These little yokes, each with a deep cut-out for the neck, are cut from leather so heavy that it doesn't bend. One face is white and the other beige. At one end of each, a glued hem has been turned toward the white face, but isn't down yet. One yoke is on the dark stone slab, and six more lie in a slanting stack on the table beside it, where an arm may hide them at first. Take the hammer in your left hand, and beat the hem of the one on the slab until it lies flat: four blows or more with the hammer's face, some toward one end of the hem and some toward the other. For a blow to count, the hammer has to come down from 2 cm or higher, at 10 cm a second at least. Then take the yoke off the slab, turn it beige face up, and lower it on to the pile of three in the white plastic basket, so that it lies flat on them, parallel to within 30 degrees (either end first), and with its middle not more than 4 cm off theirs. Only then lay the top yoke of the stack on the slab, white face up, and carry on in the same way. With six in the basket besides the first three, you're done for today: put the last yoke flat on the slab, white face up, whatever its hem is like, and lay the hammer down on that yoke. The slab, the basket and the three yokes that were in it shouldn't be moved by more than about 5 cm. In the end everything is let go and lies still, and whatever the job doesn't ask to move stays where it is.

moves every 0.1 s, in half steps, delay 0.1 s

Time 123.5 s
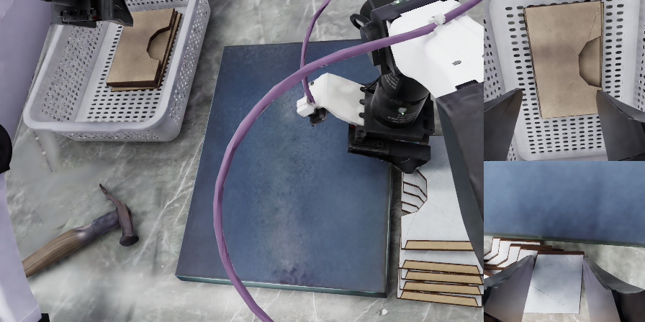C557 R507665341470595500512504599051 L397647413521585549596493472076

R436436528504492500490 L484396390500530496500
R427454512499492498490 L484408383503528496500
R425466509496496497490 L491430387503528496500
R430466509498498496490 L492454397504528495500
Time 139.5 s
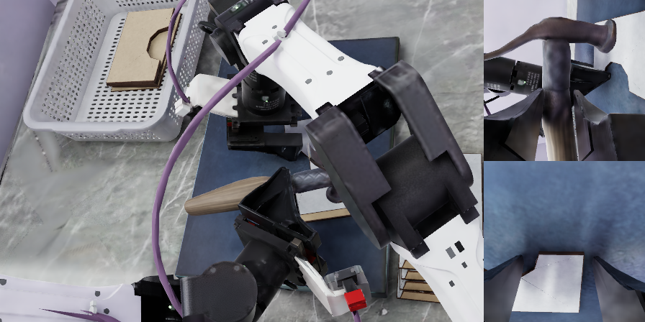C557 R467666352470595498496501600071 L475637321556521580500597475030

L504576500500500512490
L503602501500500512490
L500612500499500507490
L500580500
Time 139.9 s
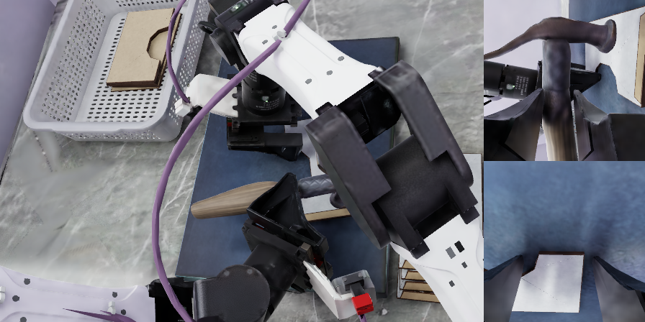C557 R467666352470595498496501600071 L475650321554526580492596474030

L506488499501500493490
L505424497
L502406499
L504398500
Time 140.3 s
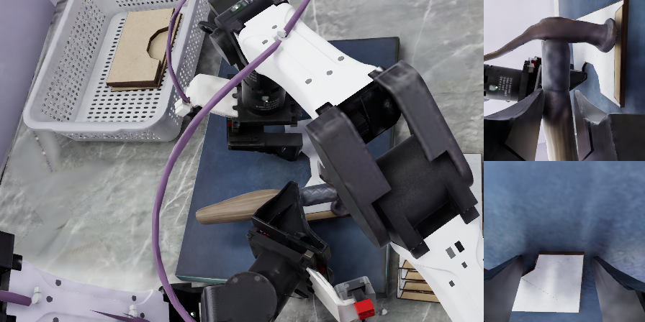C557 R467666352470595498496501600071 L474646321554525580494596474030

L510456501
L508522502499500507490
L504576503499500510490
L504602503499500510490
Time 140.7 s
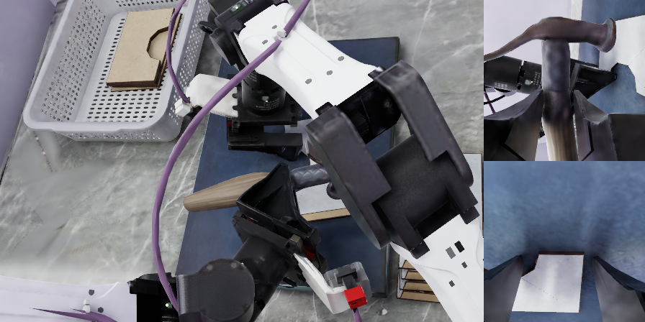C557 R467666352470595498496501600071 L476640321555523580497597475030

L501612502
L503580501
L505490502501500493490
L504422500
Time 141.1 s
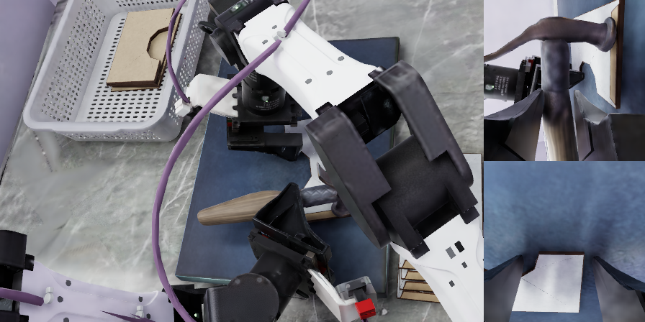C557 R467666352470595498496501600071 L475653321554524581495597475030

L471404497
L442398498
L426454497
L414528497498500513490
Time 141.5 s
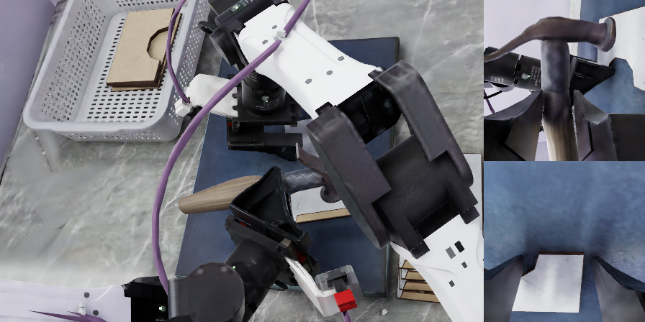C557 R467666352470595498496501600071 L469634320557518580503597476030

L430570497497500520490
L460588501497500515490
L487580505
L504584507
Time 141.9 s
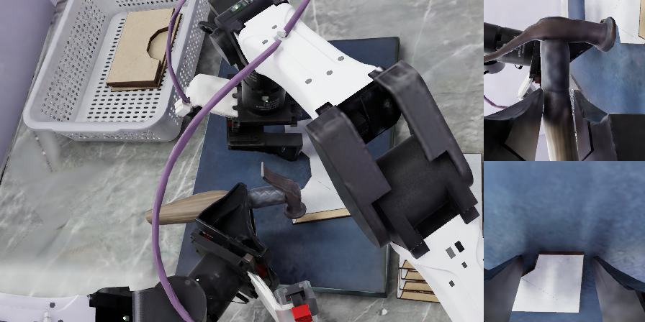C557 R467666352470595498496501600071 L460646319554525580493596474030

L505570504
L505486504501500493490
L504420503
L499402503
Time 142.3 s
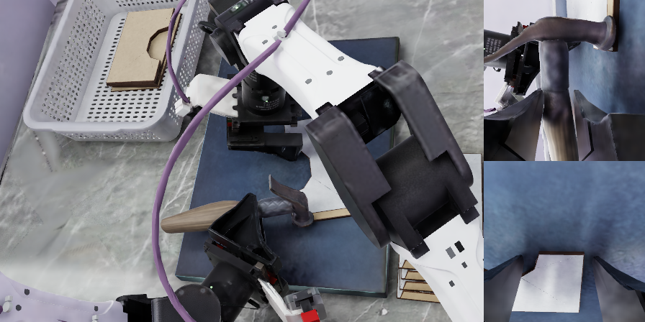C557 R467666352470595498496501600071 L460651319555525580494596474030

L502402504
L506472503
L501542502497498515490
L499590503498498517490
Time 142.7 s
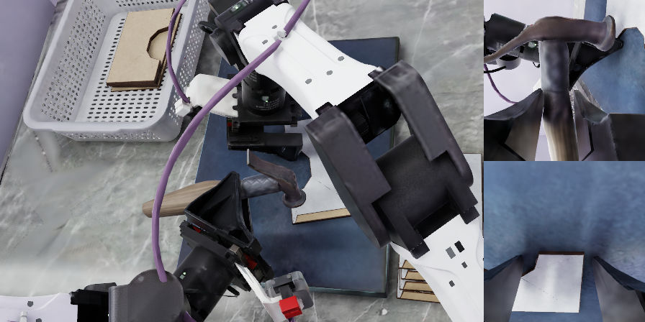C557 R467666352470595498496501600071 L461637319557520580500597475030

L499608503498500513490
L497608504
L501570502
L508478502502498487490
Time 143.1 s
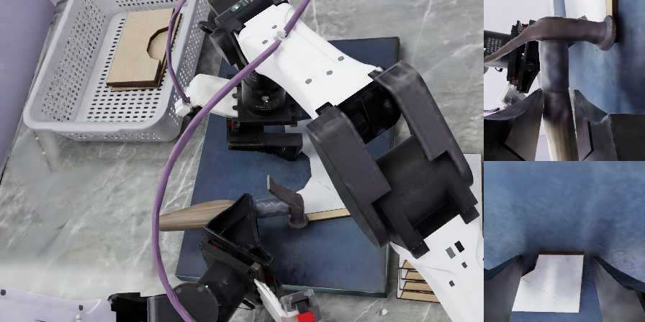C557 R467666352470595498496501600071 L460653320554525580494596475030

L504420500
L502402499
L504400503
L505470502
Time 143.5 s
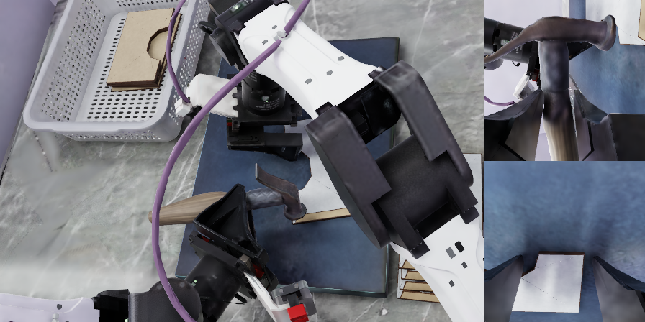C557 R467666352470595498496501600071 L460638320556519580502597476030

L501542502497500515490
L500592500496500518490
L498610501497500515490
L500608500
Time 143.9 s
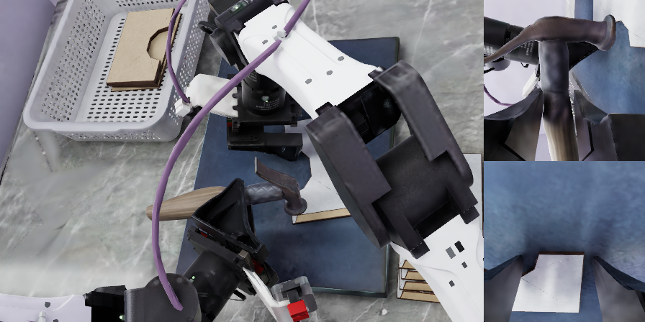C557 R467666352470595498496501600071 L460647320554525580493596474030

L503570501
L508480502500500487490
L504422500499502494490
L529418503493502499490
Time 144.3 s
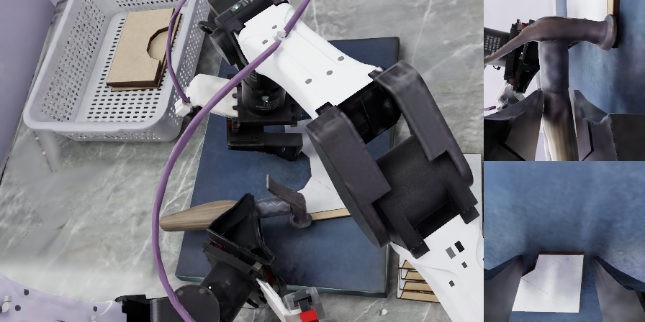C557 R467666352470595498496501600071 L460651320554525580494596475030

L555432509489500497490
L574474510484500504490
L551518506485502515490
L536534508486500517490
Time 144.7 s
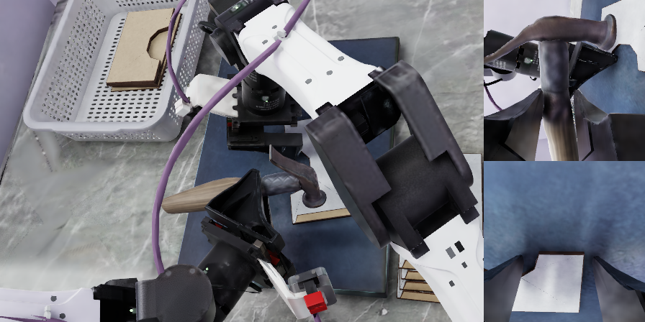C557 R467666352470595498496501600071 L469637320557523579500596472030

L530528509487500514490
L538514511488498507490
L540504510489498501490
L534502509491498500490
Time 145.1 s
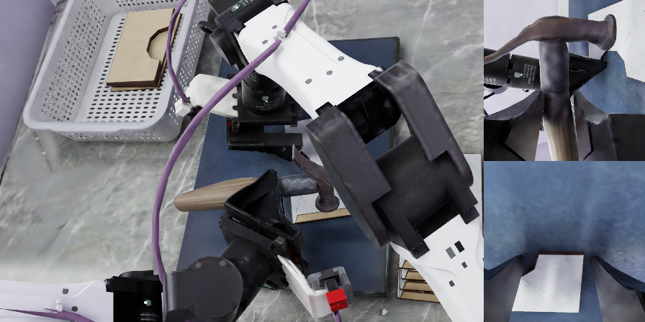C557 R467666352470595498496501600071 L472639320556529577496595468030

L528508510492498502490
L524508510490498503490
L526506511492496502490
L526504511491496500490
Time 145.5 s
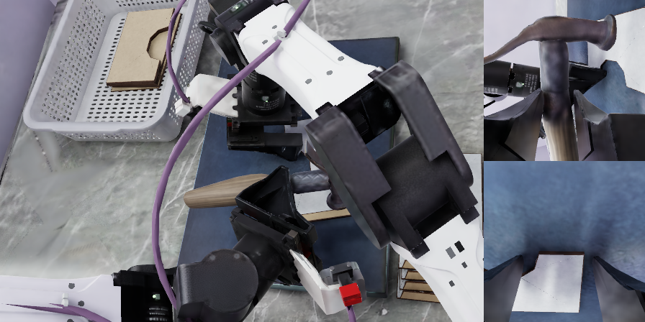C557 R467666352470595498496501600071 L475639321556531576495594465030

L524506510494496501490
L515508508494498501490
L509510509
L509508509
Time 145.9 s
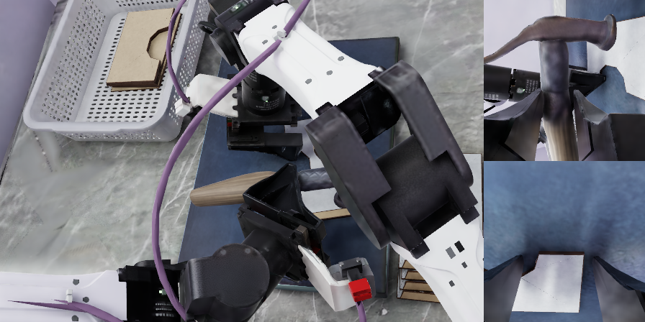C557 R467666352470595498496501600071 L477639321556533576494593464030

L509506509
L509506509
L508504507
L505502504
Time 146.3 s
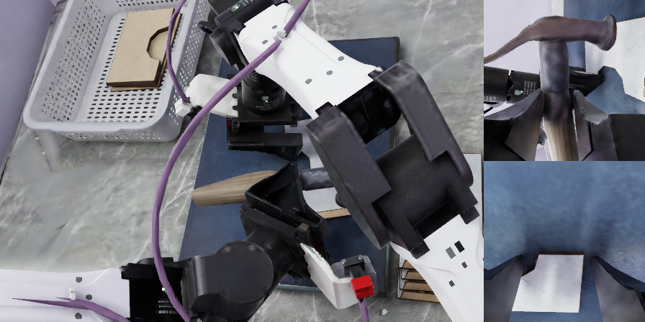C557 R467666352470595498496501600071 L478640322556534576494593463030

hold
hold
hold
L496496497509494504490
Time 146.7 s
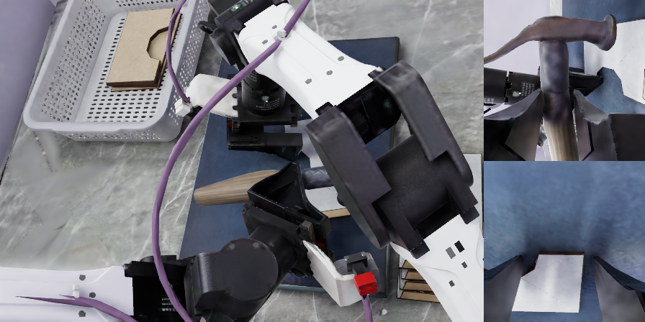C557 R467666352470595498496501600071 L478640322555534576495592462030

L491496496515488508490
L485494494523484513490
L482488492528480514490
L487500489524486507490
L492516493519490501490
